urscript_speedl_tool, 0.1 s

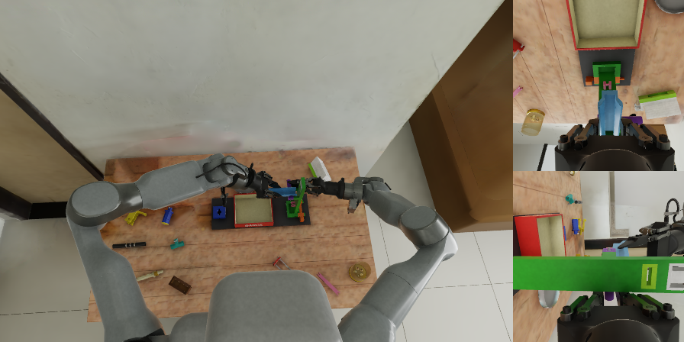R 128 1096 492, -98 8 17, -8 -100 -1, 20. L 87 1074 448, 67 74 4, -6 0 100, 30. Camera 1272, 0 90 44, 100 0 0

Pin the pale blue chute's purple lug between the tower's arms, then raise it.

speedl(in_tool([0.000, 0.000, 0.000, 0.00, 0.00, 0.00]), a=5) # right
rq_move(197) # right
speedl(in_tool([0.000, 0.000, 0.000, 0.00, 0.00, 0.00]), a=5) # left
rq_move(255) # left
